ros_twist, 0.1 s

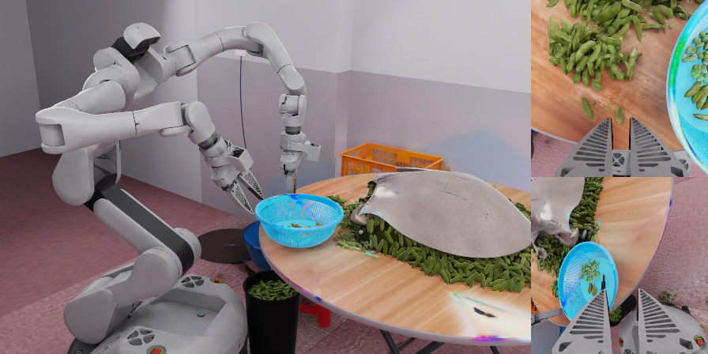R 465 -170 183, 37 40 -84, -21 -84 -50, 50. L 456 219 52, -1 -1 -100, 11 -99 1, 29. Camera 1030 -1601 825, -33 88 -34, 94 35 0

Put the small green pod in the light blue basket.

right_twist: {linear: {x: 0.000, y: 0.000, z: 0.000}, angular: {x: 0.00, y: 0.00, z: 0.00}}
right_gripper: {position: 0.050}
left_twist: {linear: {x: 0.005, y: 0.000, z: -0.040}, angular: {x: 0.00, y: 0.00, z: 0.00}}
left_gripper: {position: 0.029}
